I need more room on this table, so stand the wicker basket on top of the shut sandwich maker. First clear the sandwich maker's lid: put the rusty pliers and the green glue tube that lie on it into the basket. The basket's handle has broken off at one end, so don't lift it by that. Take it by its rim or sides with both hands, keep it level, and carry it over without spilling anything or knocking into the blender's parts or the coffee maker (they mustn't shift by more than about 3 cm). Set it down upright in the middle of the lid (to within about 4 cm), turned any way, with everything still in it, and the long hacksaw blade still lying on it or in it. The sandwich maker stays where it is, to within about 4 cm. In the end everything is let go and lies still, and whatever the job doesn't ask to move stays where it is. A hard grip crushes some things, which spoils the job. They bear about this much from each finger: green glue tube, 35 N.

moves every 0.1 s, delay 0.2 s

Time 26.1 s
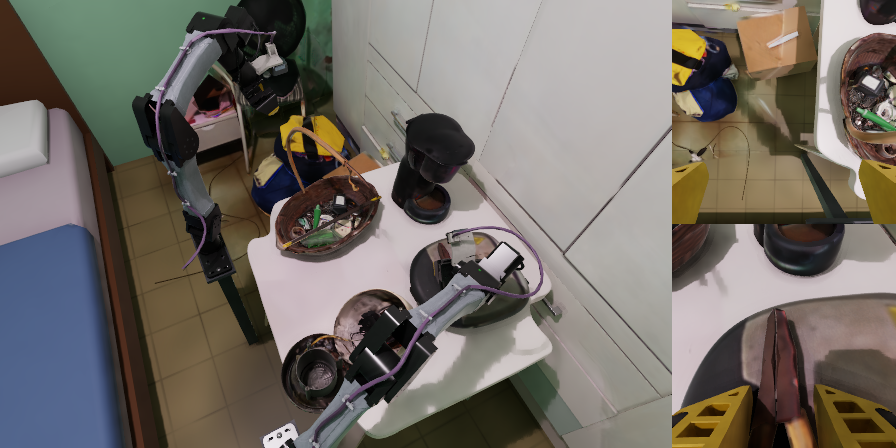C553 R575712381491567574598495517034 L460667477541589519547497412093

R486430501512504489490
R494427508514502488490
R491426511515502487490
R481430505514505489490
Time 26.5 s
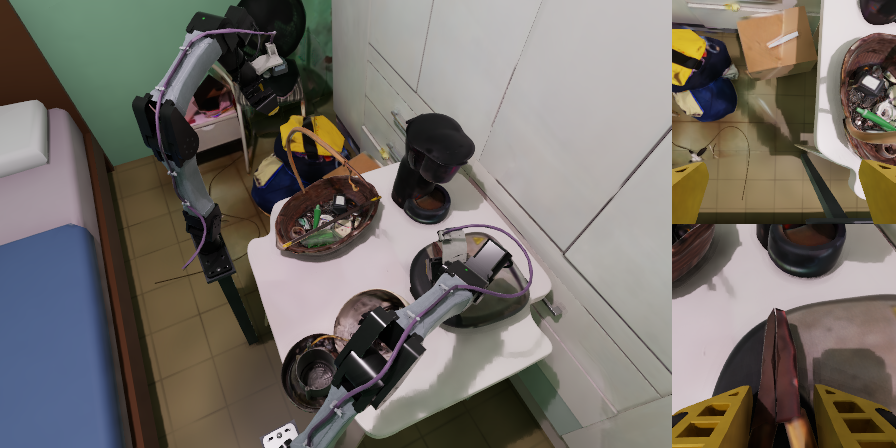C553 R570710379495568573599494512034 L460667477541589519547497412093

R468430503513506490490
R477429507514504489490
R493429510516502488490
R494432508515504488490
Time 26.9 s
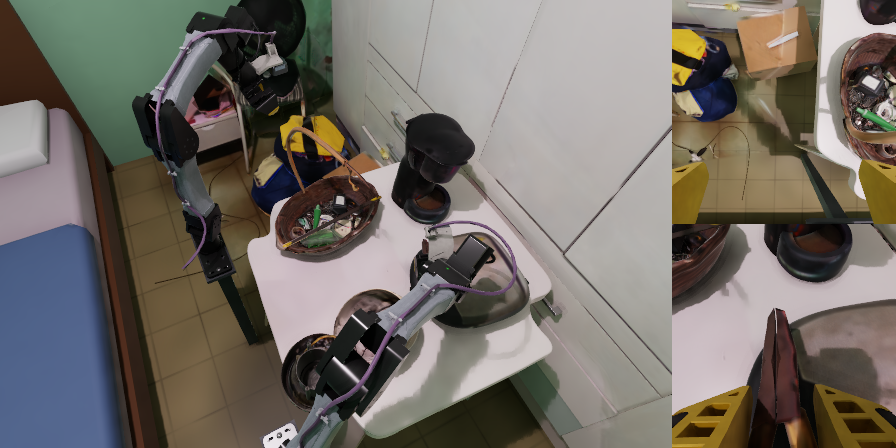C553 R561706379499569573599493508034 L460667477541589519547497412093

R484438504513507490490
R471437503513508491490
R462432509515508490490
R478432511516506490490
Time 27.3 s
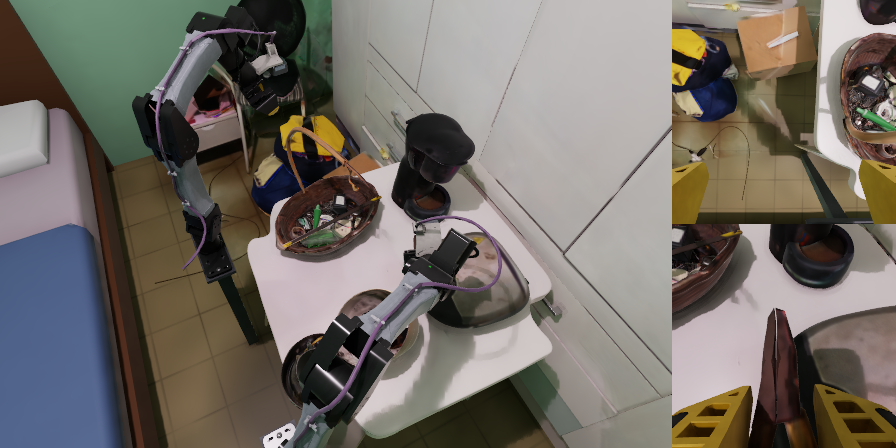C553 R555703379504569572599490504034 L460667477541589519547497412093

R483434510516508490490
R482439510516509491490
R474444508515511492490
R465443513516510492490
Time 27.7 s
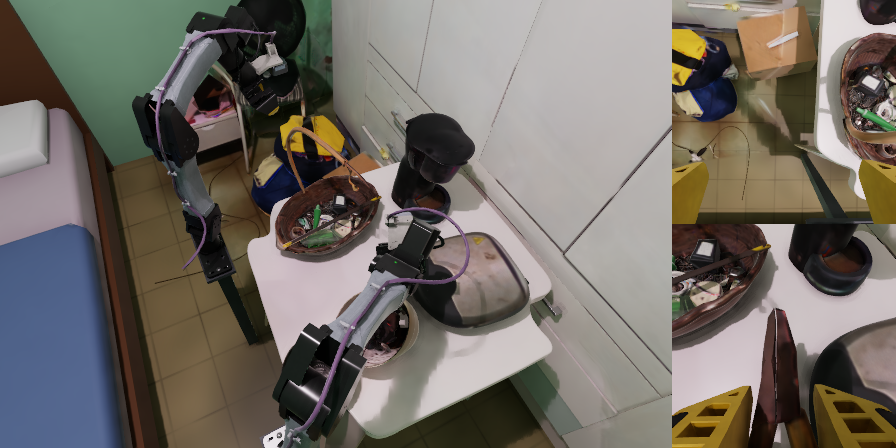C553 R542699380508569572599488500034 L460667477541589519547497412093

R466441516518511492490
R471443518519513493490
R475445518519515494490
R476448521519515495490
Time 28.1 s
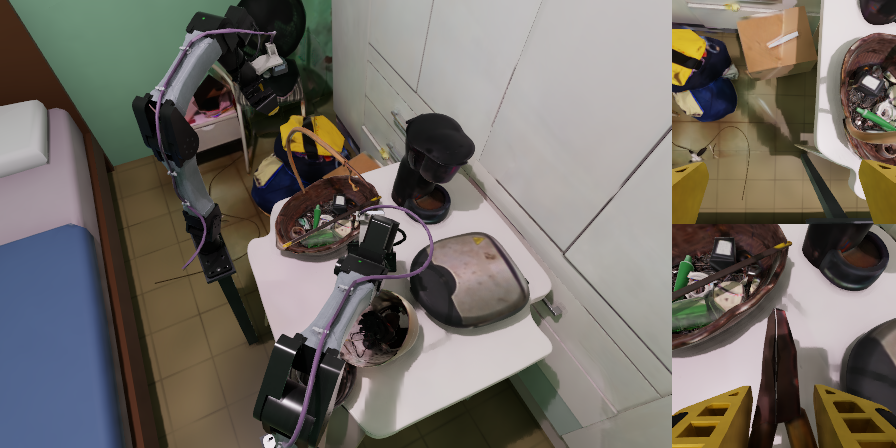C553 R528699381513570570599486495034 L460667477541589519547497412093

R476450522520515495490
R477452525521515496490
R479457528521516497490
R481462533521516499490
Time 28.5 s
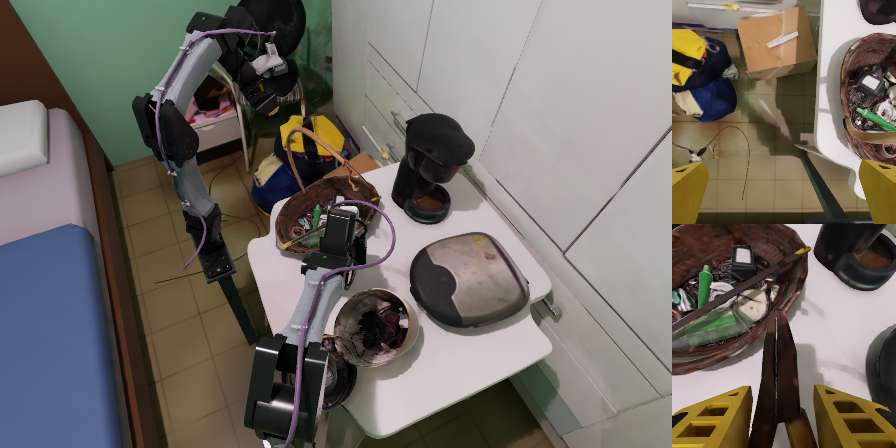C553 R513700385521569569598484486034 L460667477541589519547497412093

R483470537520516500490
R486473542519516500490
R487466547521515500490
R490458553525515501490
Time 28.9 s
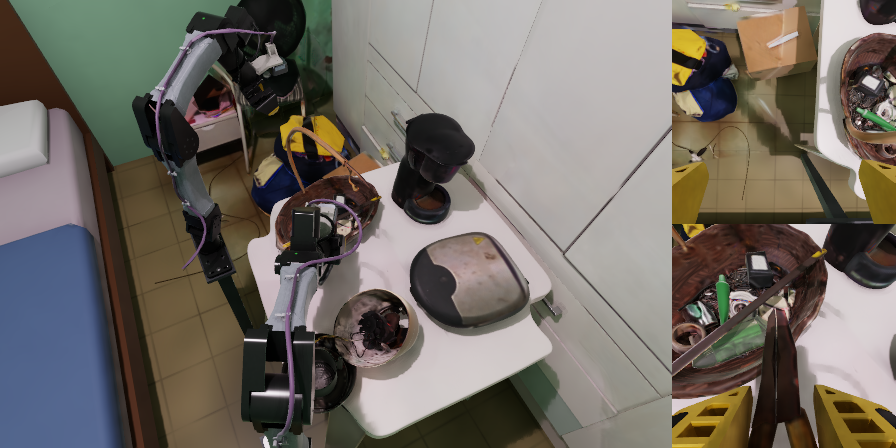C553 R502705390529567568596483476034 L460667477541589519547497412093

R492455555526515502490
R496457557526515502490
R498459558524514503490
R502460559524514503490
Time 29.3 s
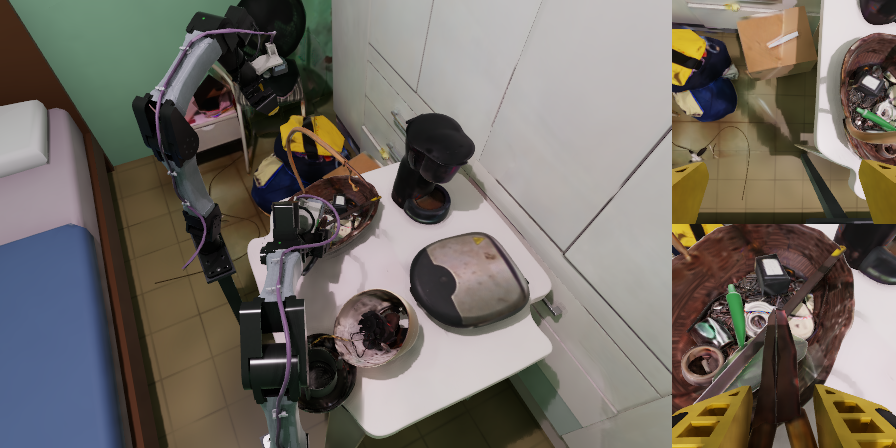C553 R495711401535565568593485467034 L460667477541589519547497412093

R505459559524513504490
R509458558523512504490
R512457557522511504490
R516458555521511504490
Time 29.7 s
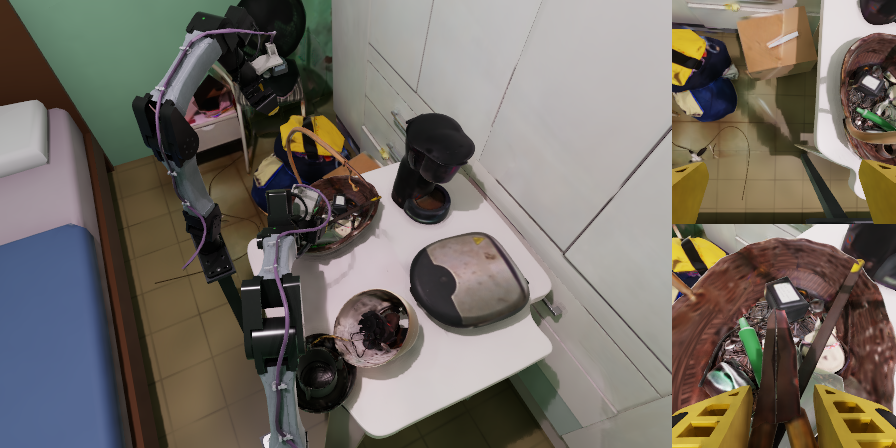C553 R493715415540560569590490457034 L460667477541589519547497412093

R519462552518511503490
R522470546515510503490
R526475539512509503490
R525475526510508502490
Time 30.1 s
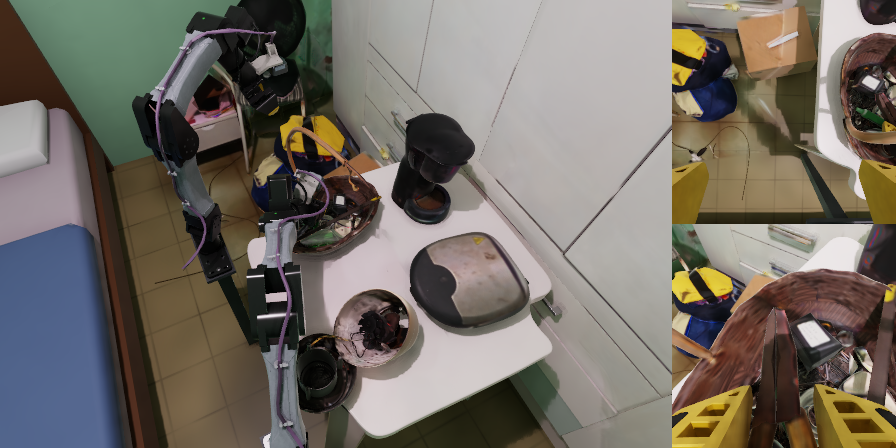C553 R492716432542554573587499451034 L460667477541589519547497412093

R522477516508507501490
R517477511507506500490
R513475511508505500490
R512473511508504499490
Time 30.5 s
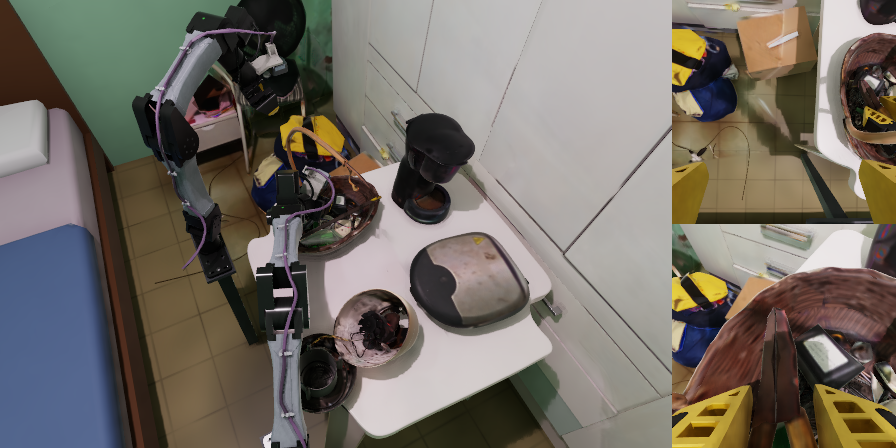C553 R496722438544555571585501447034 L460667477541589519547497412093

R512469510509504499490
R512469509508504499490
R512471508508504499490
R512474507507504499490
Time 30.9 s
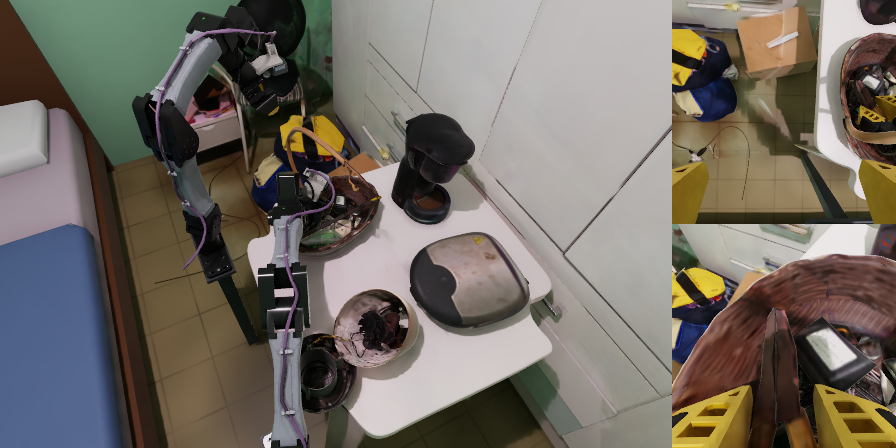C553 R496726439544556570584500446034 L460667477541589519547497412093

R512476507507504499490
R512479507506504499490
R512480507506504499490
R512479506506504499490
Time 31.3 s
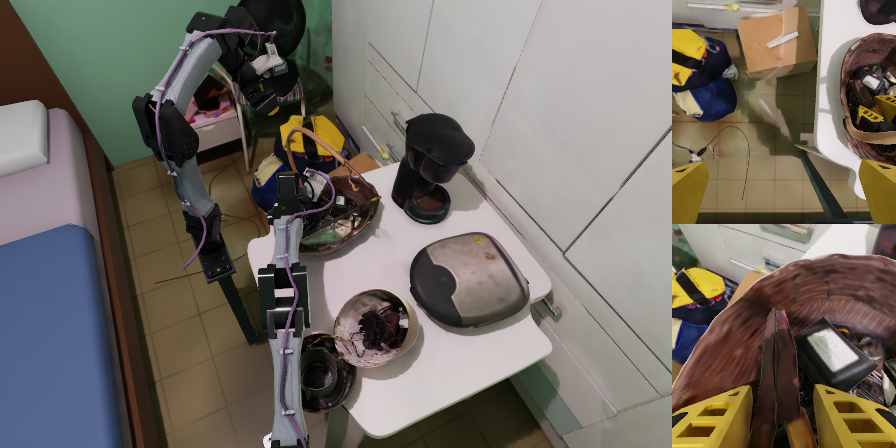C553 R496726439544556570584500446034 L460667477541589519547497412093

R512479505506504499490
R512479504506504499490
R512479504506504499490
R512479504506504499490
R512479504505503499490
R511480505505503499490
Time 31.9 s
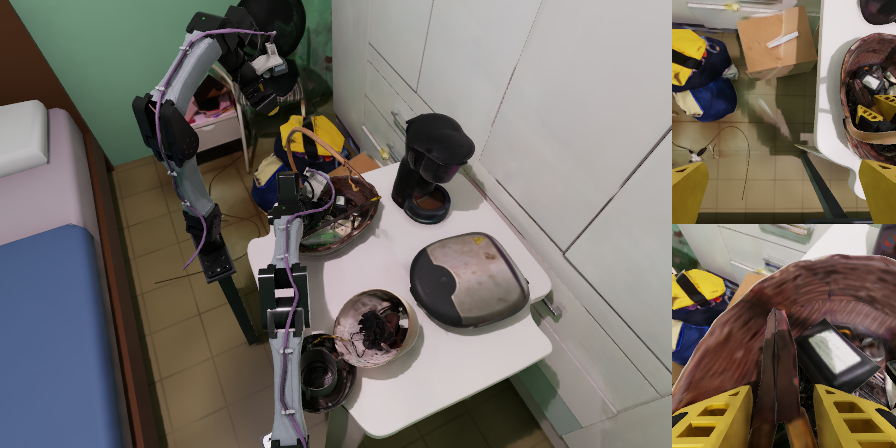C553 R496726440545556570584501446034 L460667477541589519547497412093

R509481505505502499490
R503484504504501499490
R497490503
R494491503
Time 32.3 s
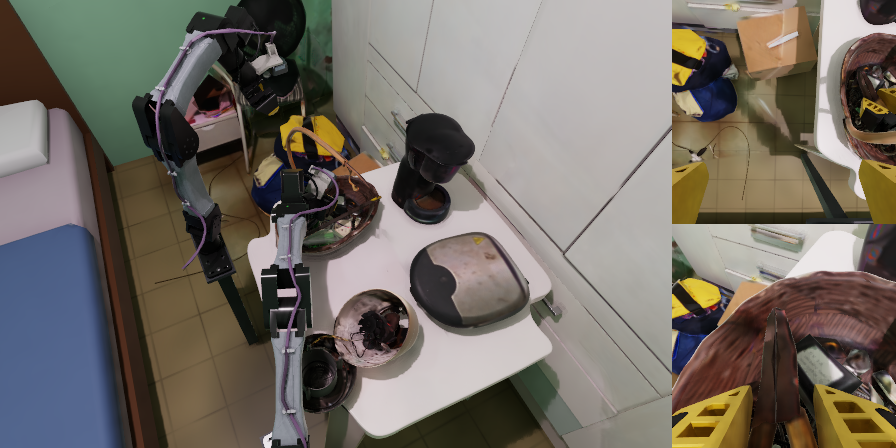C553 R500723440548554569582501442034 L460667477541589519547497412093

R495492503
R497493502
R497493502
R497494502
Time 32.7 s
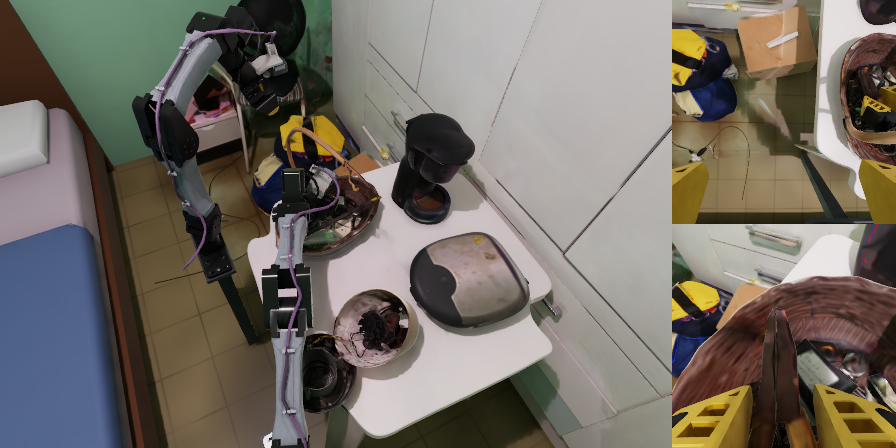C553 R501723441548553569581502442034 L460667477541589519547497412093

R497494502
R497494502
R497494502
R497495501
R497497501
R498497501
R499497500
R500497500
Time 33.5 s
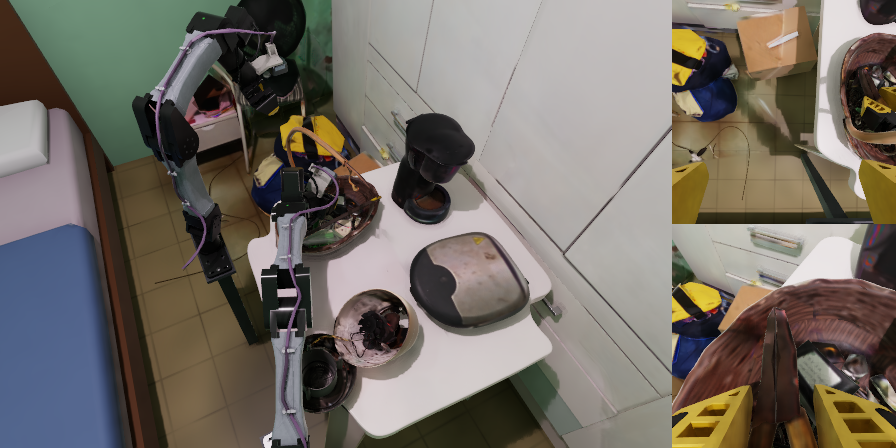C553 R500722441548553570582502442034 L460667477541589519547497412093

R501497500
R501498500
hold
hold
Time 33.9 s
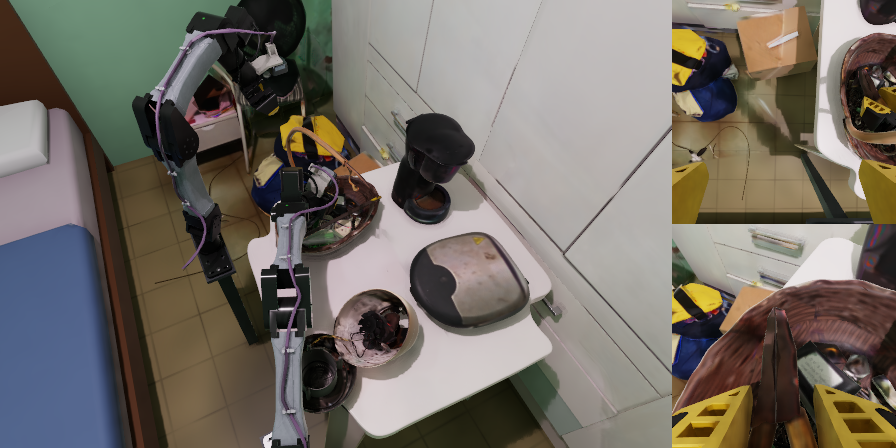C553 R500722441548552570582502442034 L460667477541589519547497412093

R501499499500500500514
R501499499500500500513
R501500499500500500512
R501504497
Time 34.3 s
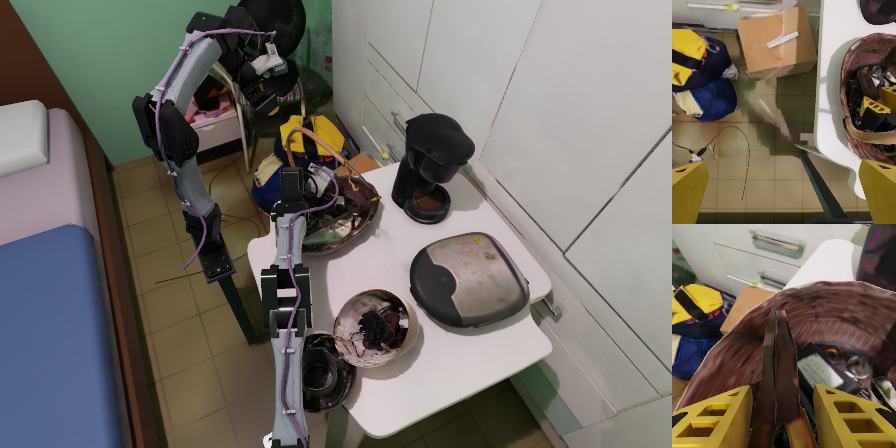C553 R500721442548551571582503443040 L460667477541589519547497412093

R501511495495500500500
R501516495494500500500
R500509495496500500500 L498504495499498499460
R500502495497500500500 L496508491498497498460
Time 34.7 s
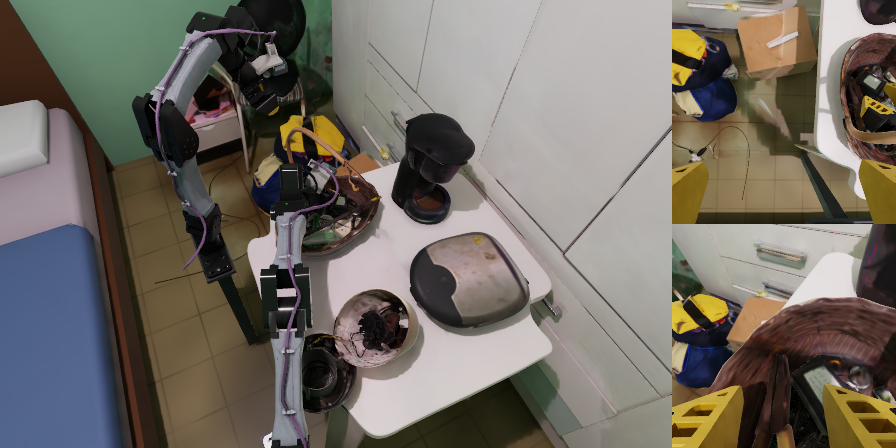C553 R500717443548549573582505443046 L460667477541589519547497412093

R500490495499500500500 L494514484498494496465
R501474497502500500500 L493512480499492493484
R505469488505501499500 L492512477499489490493
R509472480507502498500 L494511478500488489500
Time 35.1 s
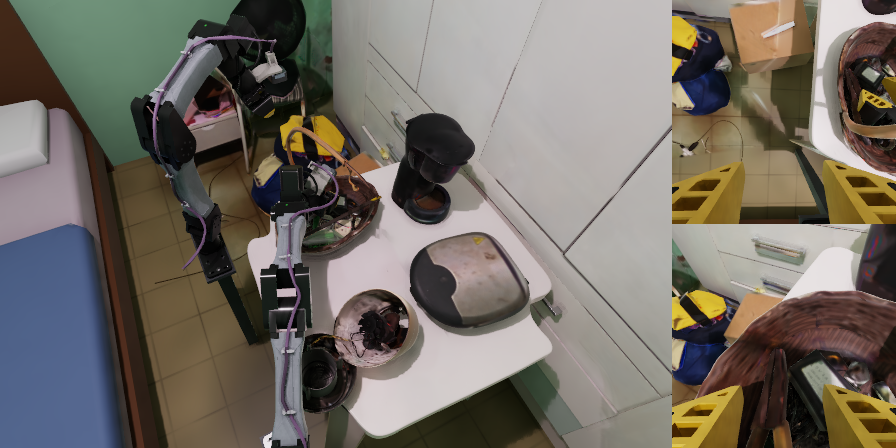C553 R500718442548550572582505443046 L458673473540590515549493413042

R512481473508503497500 L496515478499488488500
R513483477512505497500 L498516479499487488500
R514486477512506497500 L500517480499487487500
R514488477511507498500 L502517480499487487500
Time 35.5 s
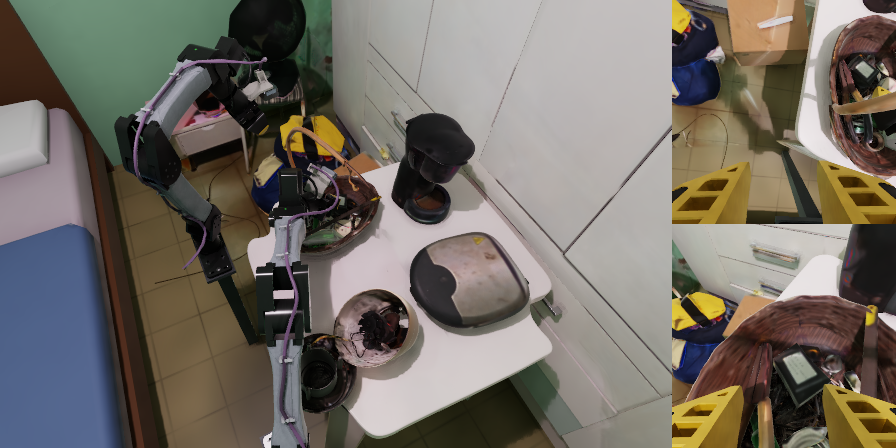C553 R500713435548549573582504443046 L455679464542589517557489418038

R512488475510507499492 L505518481499487487500
R510487474509507500492 L507519481499487487500
R508487473509508502500 L510519482500486487500
R506489473509508503500 L514519482500487487500
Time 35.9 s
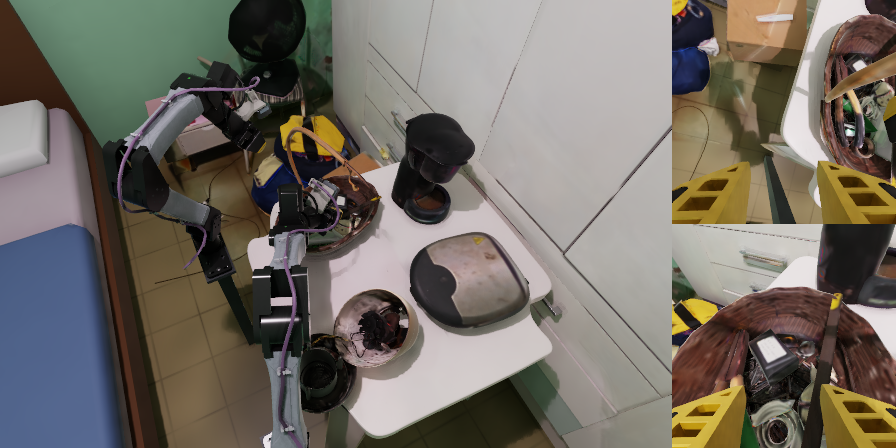C553 R503714423552545573580504440040 L452689455547586521567481428038

R504491472509508505500 L516519483500486487500
R504494470508508506500 L515519487501485488500
R507497471508508508500 L515520489501484490500
R509499472507508510500 L515520492502482490500
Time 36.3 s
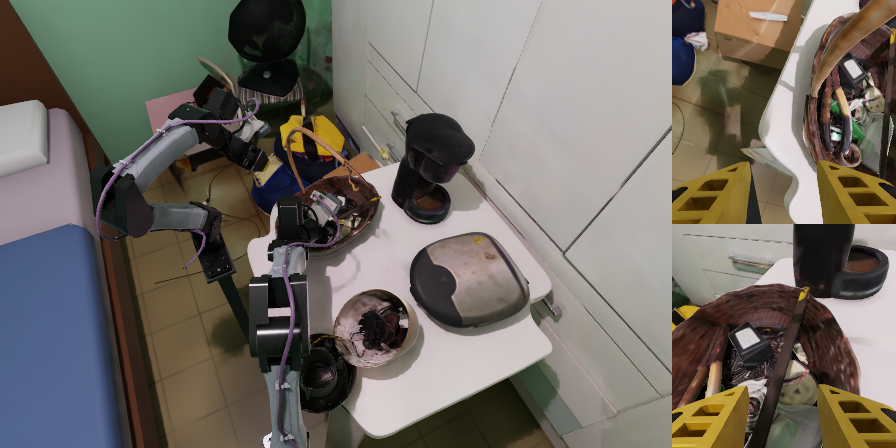C553 R505713413556543571576508436038 L455698445553581523571472436038

R515504479506507514500 L516520494502481490500
R520509485505506517500 L515520496502480490500
R518509492503504514500 L511509504503482492500
R516512500499502514500 L511506507504483492500
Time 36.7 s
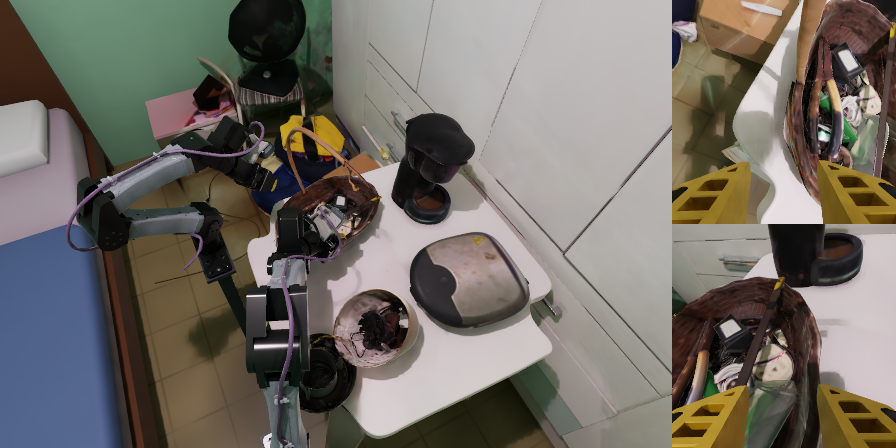C553 R507713403556545569571516432038 L460708437556579526574466443038

R510514507497499514500 L511505508504484492500
R509513511496498514500 L512508504504486492500
R506510511497498511500 L508503507504488493500
R506516510495498510500 L508500510505489493500
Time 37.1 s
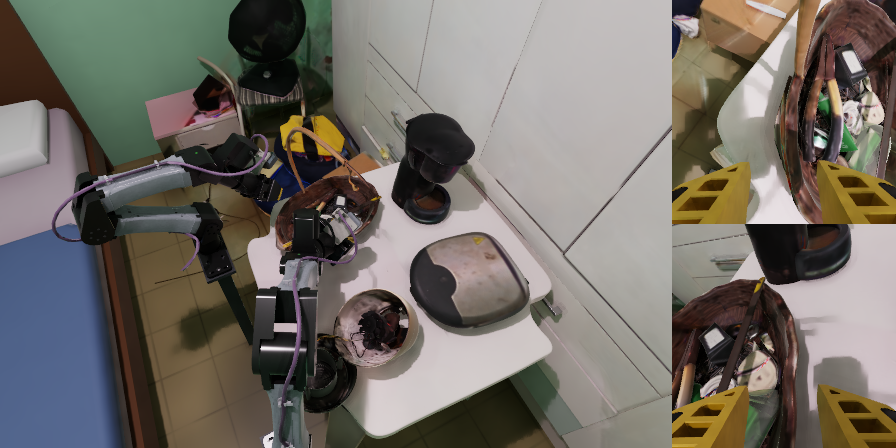C553 R513714403553550569567526430038 L463713434556577530578463450038

R503524509492498509500 L508499510505490493500
R503525510492498508500 L509502508505493494500
R504527509492498508500 L508502507505494495500
R504530507491499508500 L508501508505494495500
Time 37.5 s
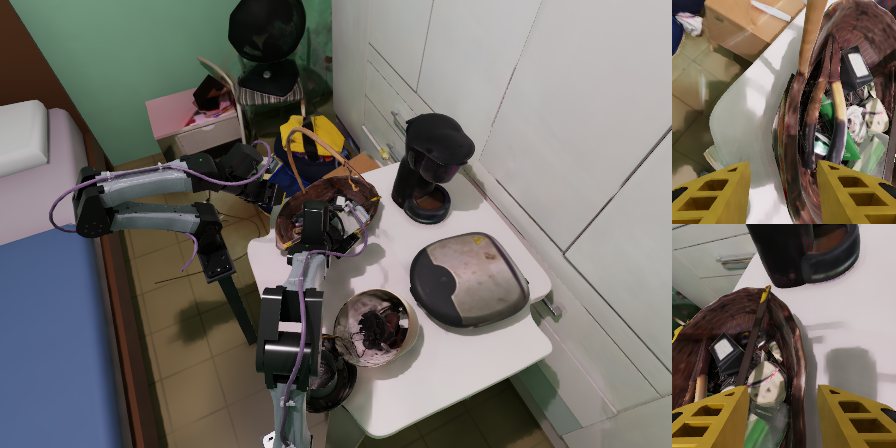C553 R515711406548552570566531431038 L464716433556576534580461455038

R505530506491499507500 L508502507504495496500
R505528507492499507500 L508503507504495496500
R503527505493499506500 L506502507504495497500
R502526504493500505500 L505499507504496497500
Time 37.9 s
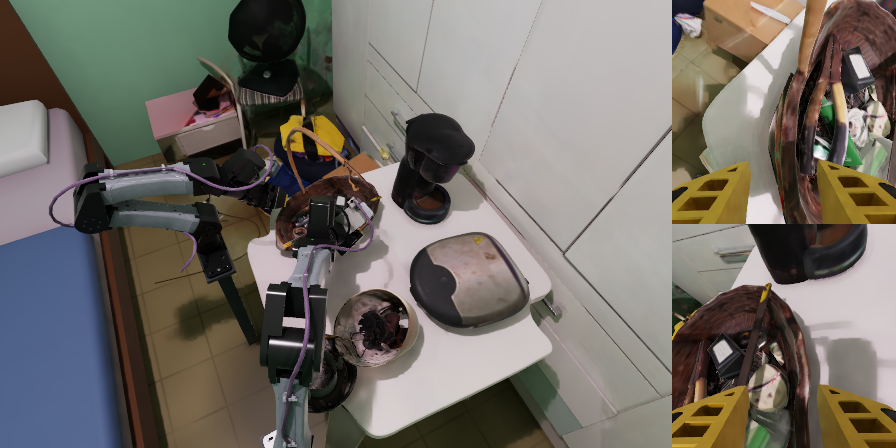C553 R516712408545556569566531431038 L466718433557574535580460456038

R500525503494500505500 L504496507504496497500
R500524503494500504500 L504496507504496497500
R500523503495500504500 L503497507503497497500
R501523503495500504500 L503497507503497497500
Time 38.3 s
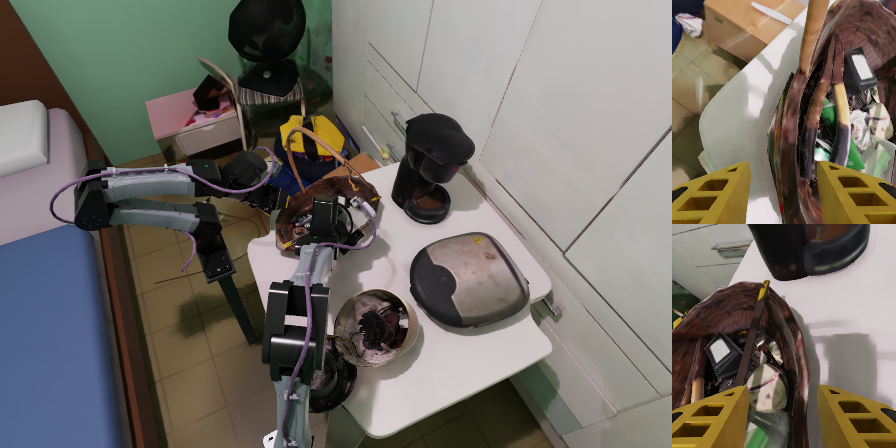C553 R517713408544558568566531431038 L466719433556574536581460457038

R501521501496500503500 L502498505503497498500
R501514499497500502500 L501498504502498499500
R500505499 L500499503
L500500501
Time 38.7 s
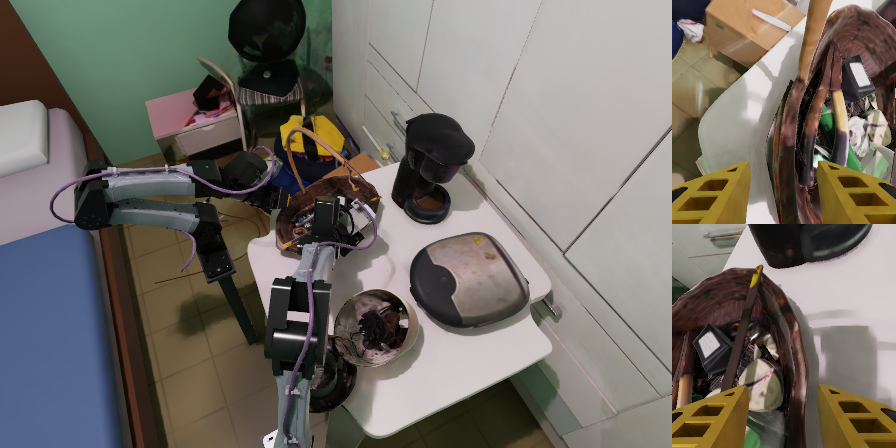C553 R517718409542561567565531431038 L467719434557572539581459458038

R500498501
R500498501
R500498501
R500498501
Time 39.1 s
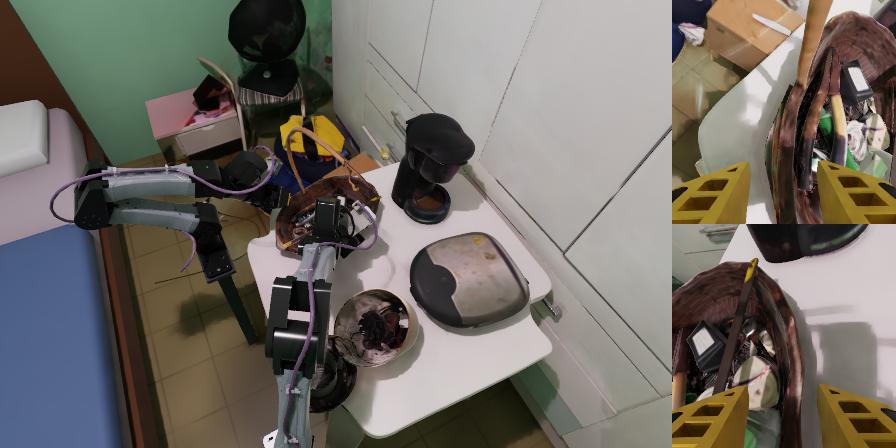C553 R517719408542563566565530430038 L467718435557572540581459458038

R500498501
R500498501
R500498501
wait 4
R503507502497499503500 L505511497
R505514504495497506500 L510520494
R506520503492496508500 L513524494
R504523497492497507500 L512511497501498497500
R499526496492498505500 L514502503502497494491
R494526498494498503500 L514500504503497493491
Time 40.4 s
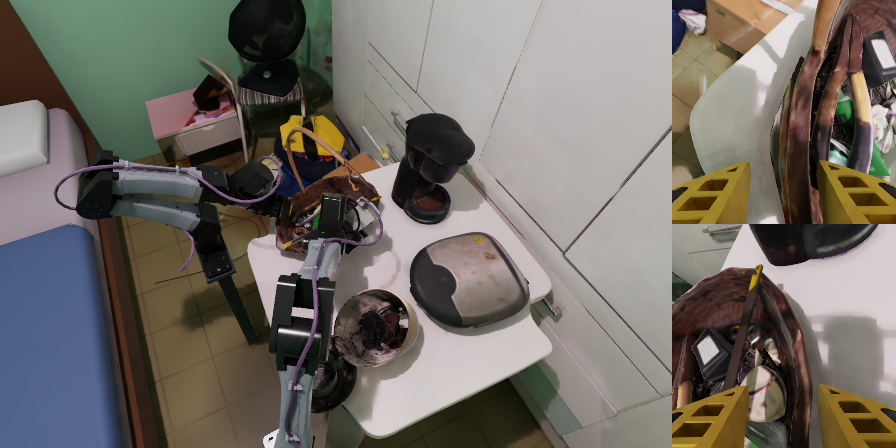C553 R519719411538565566564533431038 L468727432554576537582463457038

R494524501496498502500 L513504503502498495495
R495520500497498501500 L510503502502498496500
R496516501 L508501502502498496495
R496513502 L507501502502499496495
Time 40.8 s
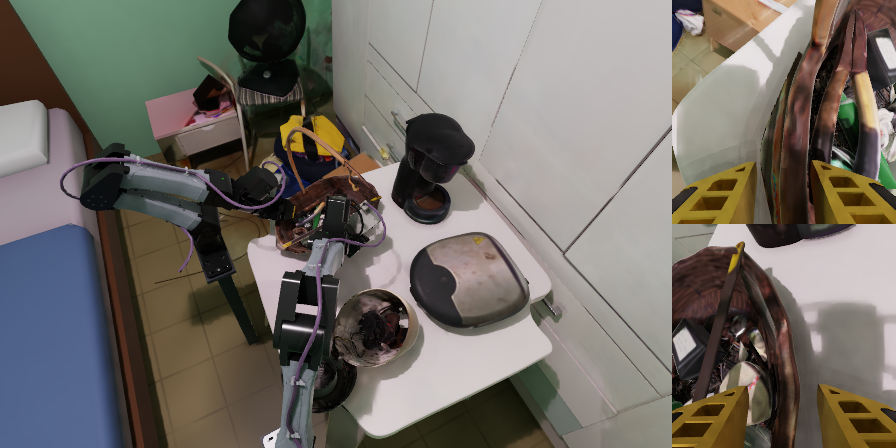C553 R520725411536569563564531430038 L471730433555574539582461458030

R497513503 L506503501501499497500
R497513503 L505504501
R497512503 L503505500
R497511503 L501507499
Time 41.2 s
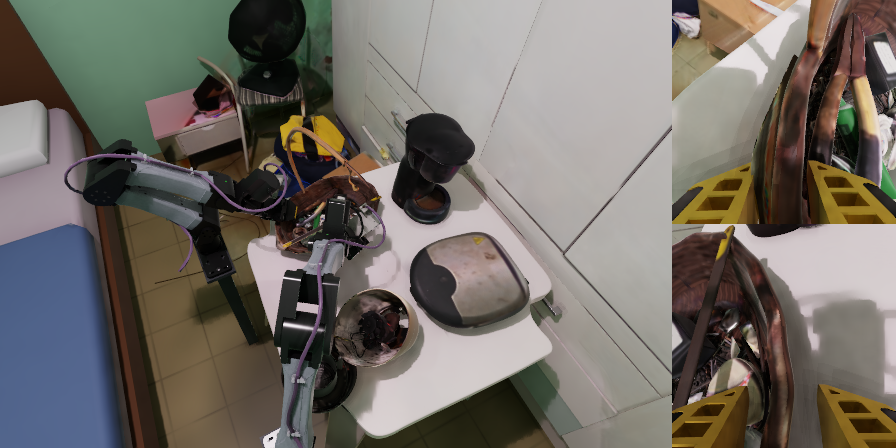C553 R519728411536570562564530429038 L472731433556572540581460458025

R497509502501499501462 L500505499500500500475
R497509502500499501462 L499505498500500501475
R497509500500499500485 L497505497500502502486
R496508501499498500488 L497505496500503503486
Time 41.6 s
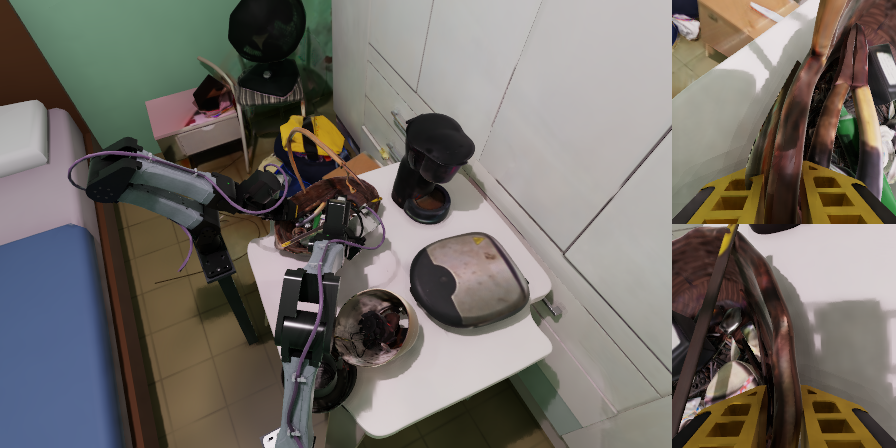C553 R519729411536569563563531429014 L474731434557571542581457461015

R496508501499498500488 L497506496500503503486
R497509500499498500488 L497507496500503503490
R497508500 L497506496500503503490
R498508500 L497505496500503502490
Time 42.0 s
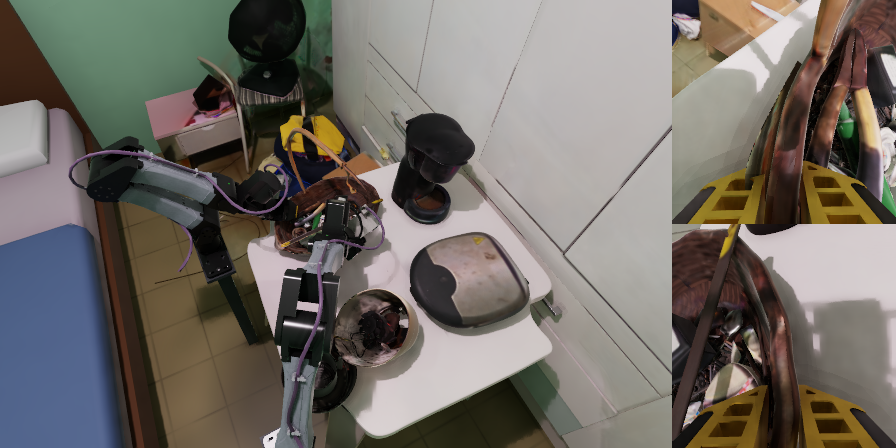C553 R519729411536569562563531429013 L474731434557571542581457461015

R498508500 L497505496500503502490
R499508500 L497505496500503503490
R499507500 L497506496500503503490
R499507500 L497506496500503503490
R499507500 L497506496500503503490
R499507500 L497506496500503503490
R499498498500500500490 L498497498500501502490
R499489496500502500490 L500488500500500500490
R499480495 L500479499
R499470494500503500490 L501470499
R501459488500505499490 L505459496500503500490
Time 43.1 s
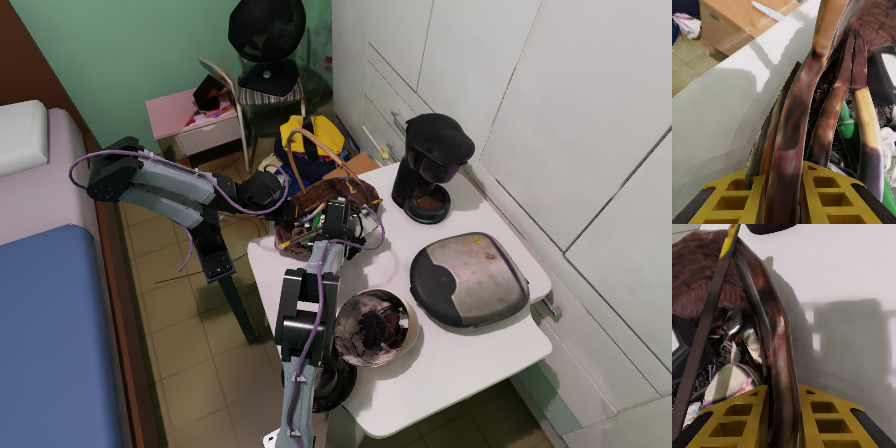C553 R519729412536569562563532429013 L473731434557571542582458461015

R505447482500508499490 L512448495500506498490
R510437473501512498490 L522438493501508494490
R515427466501516496490 L530431492501511491490
R517430473503514493490 L532436496503508487490
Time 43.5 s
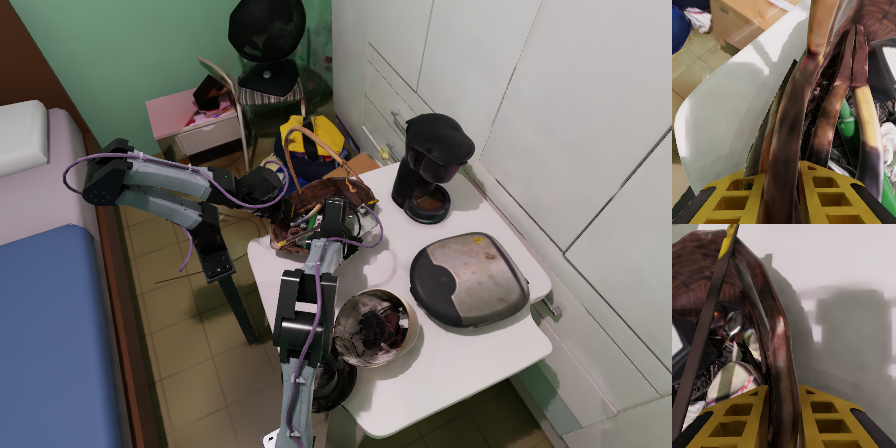C553 R517729411532572562562533429013 L470729433551576539584464460014

R521426472506516491490 L539433498505510484490
R521431480507514489490 L538439502506507483490
R523427475508516489490 L543434500507510483490
R522430480509514488490 L540437503507508482490
